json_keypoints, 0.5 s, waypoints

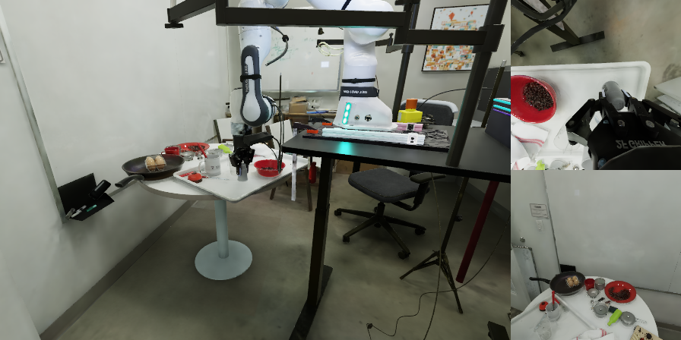R 387 193 99, 1 0 -100, 20 98 0, 35. Camera -173 1008 473, 49 -80 -35, -86 -52 -1
{"arm": {"points": [386.1, 192.4, 218.5, 381.5, 165.6, 98.4, 392.5, 219.8, 98.7]}}

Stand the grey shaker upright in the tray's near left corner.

{"arm": {"points": [399.4, 247.2, 166.1, 396.7, 236.9, 46.1, 401.1, 256.4, 46.0]}}
